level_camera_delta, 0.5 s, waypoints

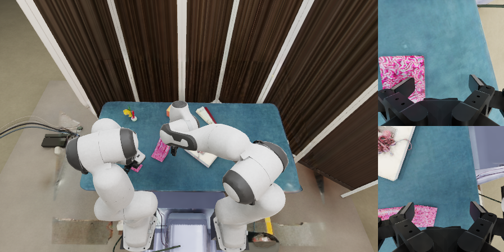R -42 1044 540, -5 98 -18, -25 -19 -95, 85. L -333 1237 470, -14 95 -29, -40 -32 -86, 85. Camera 1251, 2 83 55, 100 -3 0

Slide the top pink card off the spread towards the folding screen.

R429561507492509503500 L440508499499499499500
